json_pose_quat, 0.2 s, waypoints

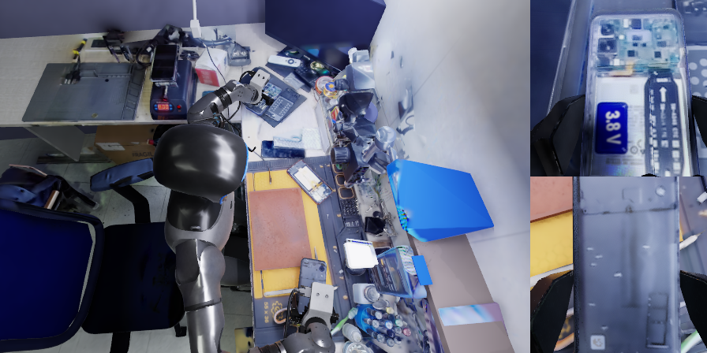R 255 -201 80, 7 50 -87, 99 -17 -1, 71. L 120 514 25, 39 56 -73, 82 -58 0, 76. Camera 135 -167 800, -1 40 -92, 100 2 0
{"right": {"position": [0.255, -0.201, 0.080], "rotation": [0.172, -0.740, -0.620, -0.195], "gripper": 0.071}, "left": {"position": [0.120, 0.514, 0.025], "rotation": [0.168, -0.825, -0.429, -0.326], "gripper": 0.076}}

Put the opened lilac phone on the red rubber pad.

{"right": {"rotation": [0.172, -0.741, -0.620, -0.194], "gripper": 0.030}, "left": {"position": [0.130, 0.500, 0.065], "rotation": [0.158, -0.839, -0.398, -0.338], "gripper": 0.036}}
